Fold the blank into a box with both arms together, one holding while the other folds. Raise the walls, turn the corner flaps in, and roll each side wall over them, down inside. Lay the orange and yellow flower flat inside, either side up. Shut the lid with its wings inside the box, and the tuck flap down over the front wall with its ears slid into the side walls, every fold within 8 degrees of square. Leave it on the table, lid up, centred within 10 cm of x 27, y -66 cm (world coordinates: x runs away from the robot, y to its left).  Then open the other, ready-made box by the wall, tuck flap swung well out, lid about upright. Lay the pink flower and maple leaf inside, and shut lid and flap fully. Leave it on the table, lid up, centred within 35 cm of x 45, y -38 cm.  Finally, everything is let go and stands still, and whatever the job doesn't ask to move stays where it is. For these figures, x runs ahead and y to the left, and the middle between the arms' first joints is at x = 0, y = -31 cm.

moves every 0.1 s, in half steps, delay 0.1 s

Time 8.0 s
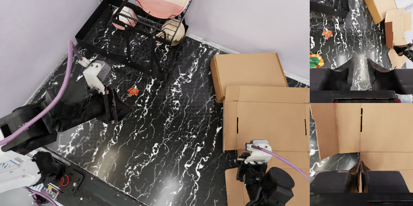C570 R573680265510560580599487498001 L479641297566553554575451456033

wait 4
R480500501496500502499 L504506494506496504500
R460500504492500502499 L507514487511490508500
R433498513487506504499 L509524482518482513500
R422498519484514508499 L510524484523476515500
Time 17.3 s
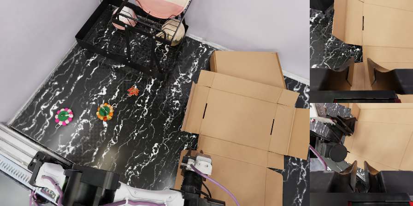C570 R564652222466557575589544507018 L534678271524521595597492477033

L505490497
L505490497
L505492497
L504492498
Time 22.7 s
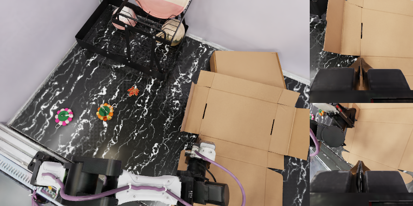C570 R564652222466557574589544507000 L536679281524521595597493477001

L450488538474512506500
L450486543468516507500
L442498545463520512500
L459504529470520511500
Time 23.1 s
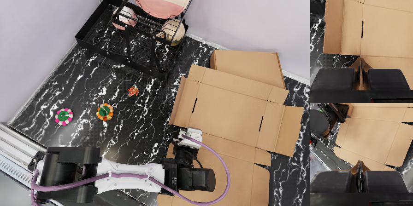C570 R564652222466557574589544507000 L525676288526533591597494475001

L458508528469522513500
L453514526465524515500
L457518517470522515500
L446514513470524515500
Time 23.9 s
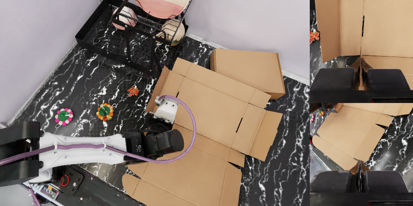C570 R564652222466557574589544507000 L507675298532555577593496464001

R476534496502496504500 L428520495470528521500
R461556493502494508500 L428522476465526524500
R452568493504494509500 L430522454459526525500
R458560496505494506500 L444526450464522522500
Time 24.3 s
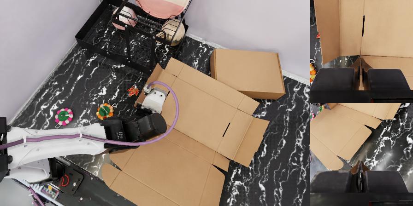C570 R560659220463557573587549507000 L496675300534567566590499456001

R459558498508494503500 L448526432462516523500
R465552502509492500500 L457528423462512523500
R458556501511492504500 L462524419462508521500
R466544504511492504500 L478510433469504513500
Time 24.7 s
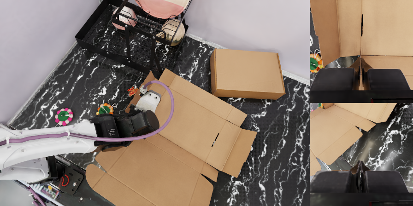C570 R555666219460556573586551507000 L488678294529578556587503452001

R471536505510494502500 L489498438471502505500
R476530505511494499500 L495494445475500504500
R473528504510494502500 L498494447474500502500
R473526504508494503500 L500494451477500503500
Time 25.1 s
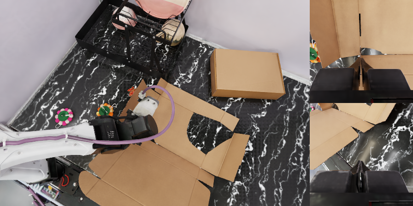C570 R552672219458555573585552509000 L484679288524584549587505451001

R475522504508494503500 L502492454476500501500
R475520504508494503500 L500494455478500500500
R475520504509496504500 L503492456478500500500
R475520504509496504500 L503492456479500499500
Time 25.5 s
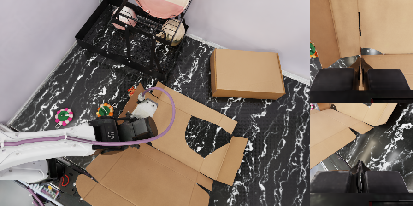C570 R550675218457554572584553510000 L482679285521587544587504451001

R477516503509496504500 L504492460480500501500
R479510504508496503500 L507492465484500499500
R482506504508496503500 L510492470486500498500
R482504504508496503500 L512492474487500496500
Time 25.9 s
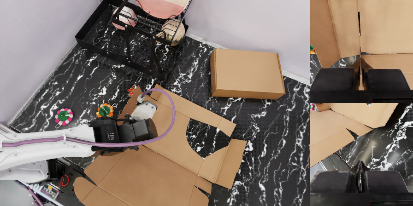C570 R549676218457554573584553511000 L481679283519589542587504451001

R482504504506496504500 L513492476487500496500
R481504503506496504500 L513492478488500495500
R486504503506496504500 L513492480489500496500
R493500504 L511494486494500496500
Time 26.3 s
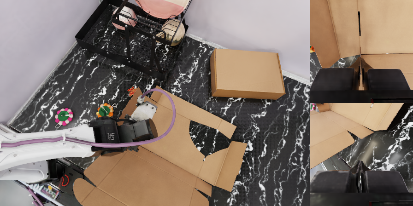C570 R547677219455552573583554512000 L482679281519590539587503451001

L508496494
L504500500
hold
L502500504
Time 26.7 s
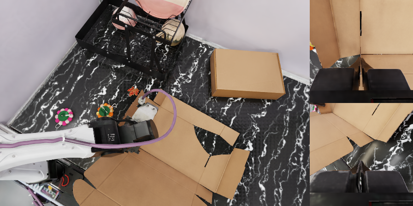C570 R547677219455550574583554514000 L483678279521591536587500451001

L502500504
L502500504
L502500504
L502500504
L502500504
L502500504
L502500504
L502500504
L502500504
L502500504
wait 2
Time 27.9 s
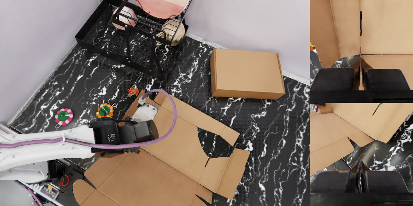C570 R547677219455550574583554514000 L483678279521591537587500451001

hold
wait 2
R488520517
R475540535
R468556552
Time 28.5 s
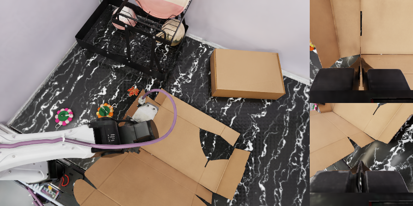C570 R545679219453551572582554516000 L483678279521590537587500451001

R480554568502508499500
R521510581504516500500
R554468589504520500500
R567450581505522497500
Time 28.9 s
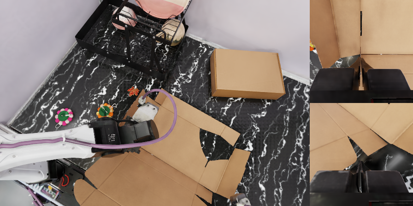C570 R537687225447551568580557519000 L483678279521590537587500451001

R559438587507516492500
R540434589508512489500
R528444578508508489500
R516448577507510492500
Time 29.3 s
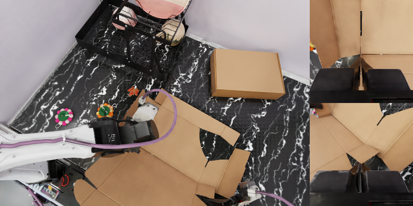C570 R540680234448551569580557517000 L483678279521590537587500451001

R507456577505514493500
R499462570505512493500
R501464569509514491500
R516442555514502484500
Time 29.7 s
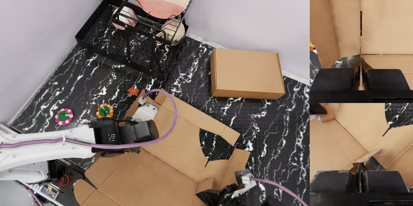C570 R536678239448553567580558516000 L483678279521590537587500451001

R522418540518486478500
R523398529519470470500
R517398512517460467500
R505412493512452470500
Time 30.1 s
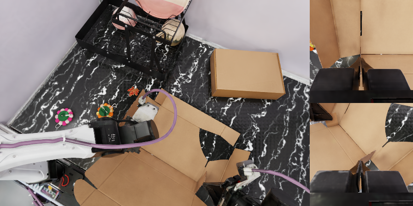C570 R538668244448554566583550525000 L483678279521590537587500451001

R499420480510448470500
R482442478508446471500
R467458479510444470500
R455474478510444470500
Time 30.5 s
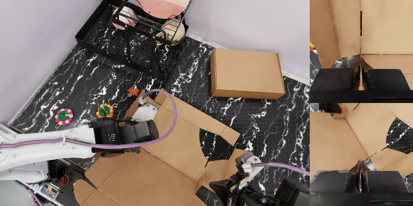C570 R538657244441559555580538547000 L483678279521590537587500451001

R459480485512448470500
R470478493514452466500
R472478498516452465500
R473478500516452465500
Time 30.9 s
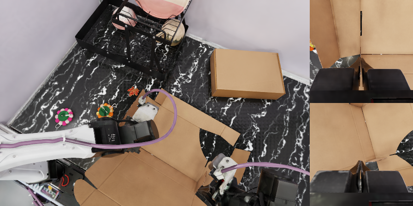C570 R529655239433565537566528569000 L483678279521590537587500451001

R474478502516454465500
R476486496514456466500
R477492494517456467500
R475498490517456467500
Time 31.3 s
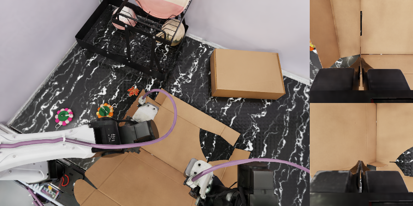C570 R522654237434572522548518586000 L483678279521590537587500451001

R476500492517456467500
R475498495517458467500
R475498499518458469500
R487494506517472476500 L503504505486500507500
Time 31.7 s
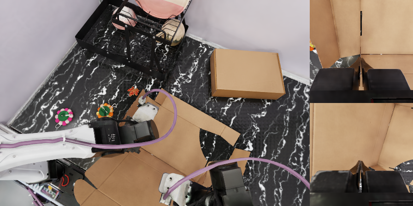C570 R515656232441580507524509597000 L483678279521590537587500451001

R500490513514486484500 L504506509472500516500
R513486521513498491500 L508510512462500521500
R512484523513502494500 L501514511455502527500
R508482521512502496500 L492516502452506529500
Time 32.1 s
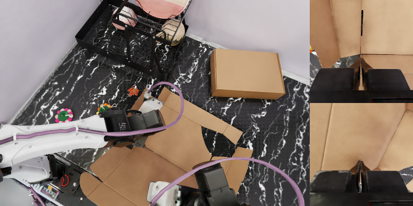C570 R514657231445583504517507598000 L486678282516595528588500453001

R508482521512502496500 L488516495448506530500
R506484517510502497500 L487514491450506529500
R504490512506502499500 L483514488452506529500
R503496505 L480510483458506523500
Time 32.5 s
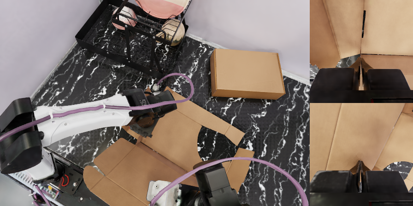C570 R514655233446584508517502598000 L489681286503600506588500452001

L479508484458504523500
L479508484456504524500
L479508484459504525500
L477504480469504518500
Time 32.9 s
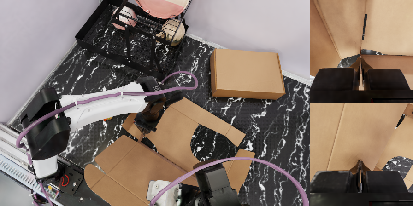C570 R514655233446584508517502598000 L490683287494599491588501453001

L476502479479504513500
L473500478484504508500
L476500479486504507500
L477500480486504507500
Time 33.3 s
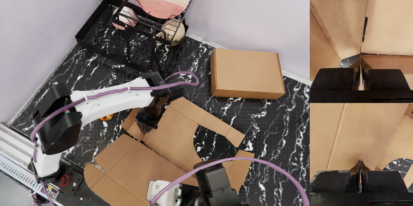C570 R514655233446584508517502598000 L490683287492599487588501452001

L479500479486502507500
L479502481487502506500
L484502486491502504500
L487504488494500505500
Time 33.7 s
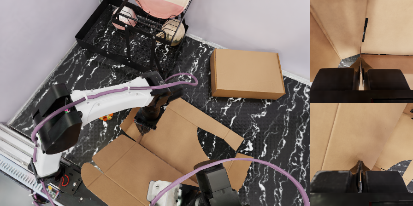C570 R515655234446584508518502598000 L488683286490598483587500451001

L492504493
L496502497
hold
hold
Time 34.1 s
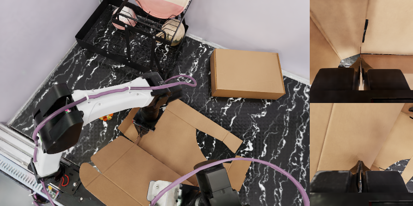C570 R515655234446584508518502598000 L487683284489598481587500451001

hold
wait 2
R510490520492512506540 L500500500505500497500
R522480540485526514540 L498498501511500495500
R532472560479536520535 L500496500514500493500
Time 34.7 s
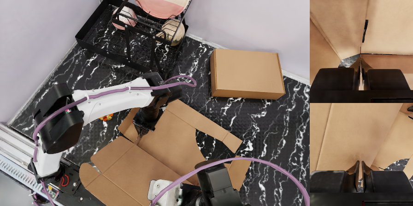C570 R515654235446583510520502598022 L486684284488597480587501451001

R533474562473540522505 L504486503519500488500
R533480553468538525500 L511484508521500485500
R534482546467540528500 L514482511523500484500
R538486546468540529500 L521482514525500483500
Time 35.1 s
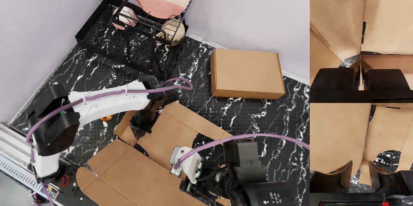C570 R524649249440578517543514589042 L484684282489598482587501451001

R540490545469540531500 L521482516525498483500
R542494544470540533500 L521482516527498482500
R545498545470540535500 L521482514527498482500
R548506543473540536500 L521480514527498482500
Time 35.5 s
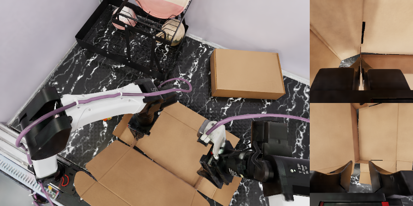C570 R532649257435573522557527578042 L483684282491599486587501451001

R552510541474540538500 L521482514527498482500
R554516540477540538500 L522482518527498482500
R555520544479540539500 L522480518527498482500
R559526542481540538500 L523482520523498484500
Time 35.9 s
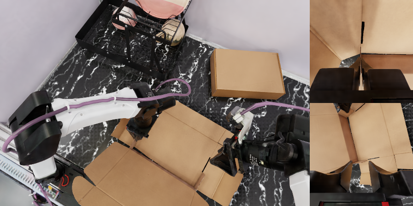C570 R544652264430565531568546557042 L483683281494599491587501450001

R561532541486538538500 L523482520520498486500
R542524530490528530500 L523484520519498488500
R543528528493526530500 L523484520517498489500
R544532525491528531500 L523484520517498489500
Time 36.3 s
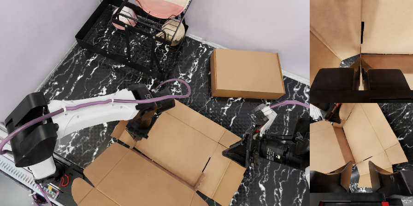C570 R555656269429558541571557542042 L483683281495600493587501450001

R537532520490524530500 L523484520516498487500
R546546515489528532500 L521484519516498487500
R547552513490528534500 L517486516513498489500
R538548508492524533500 L511492508506498495500
